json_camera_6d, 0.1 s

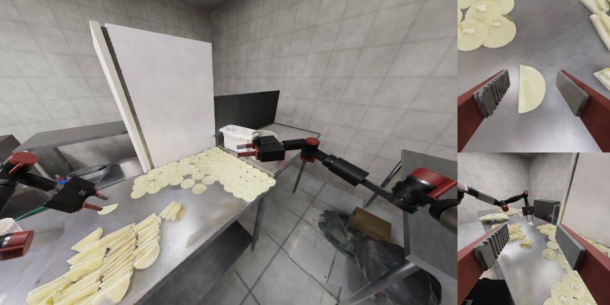R 48 -8 536, -99 11 5, -1 -50 87, 56. L -620 248 627, 53 60 60, 32 51 -80, 55. Base. Camera 583, 0 -87 -50
{"right": {"position": [0.048, -0.008, 0.536], "rotation": [-0.119, -0.860, -0.496, -0.009, -0.499, 0.867], "gripper": 0.056}, "left": {"position": [-0.620, 0.248, 0.627], "rotation": [0.784, -0.616, -0.073, 0.323, 0.505, -0.800], "gripper": 0.055}, "base": [0.000, 0.000, 0.000]}

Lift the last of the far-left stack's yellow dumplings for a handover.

{"right": {"position": [0.048, -0.008, 0.536], "rotation": [-0.118, -0.859, -0.497, -0.012, -0.500, 0.866], "gripper": 0.057}, "left": {"position": [-0.620, 0.271, 0.642], "rotation": [0.779, -0.623, -0.069, 0.328, 0.500, -0.801], "gripper": 0.053}, "base": [0.000, 0.000, 0.000]}
